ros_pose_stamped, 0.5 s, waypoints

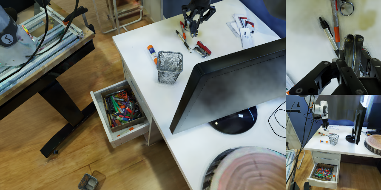R 437 592 93, 1 0 -100, 78 62 1, 32. Camera 692 -46 666, -30 35 -89, 75 66 0
pose: {position: {x: 0.4365, y: 0.5925, z: 0.0929}, orientation: {x: 0.434, y: 0.901, z: 0.002, w: 0.006}}
gripper: {position: 0.0324}

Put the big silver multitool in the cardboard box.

pose: {position: {x: 0.3184, y: 0.4055, z: 0.1056}, orientation: {x: 0.381, y: 0.924, z: 0.012, w: -0.032}}
gripper: {position: 0.0004}
